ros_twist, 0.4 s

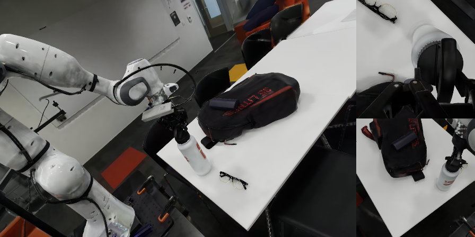R 430 -16 263, 0 0 -100, -59 81 0, 44. Camera 156 -692 681, 36 82 -44, 68 -56 -48

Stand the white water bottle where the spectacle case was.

twist: {linear: {x: 0.001, y: 0.001, z: 0.002}, angular: {x: 0.00, y: 0.00, z: 0.00}}
gripper: {position: 0.045}
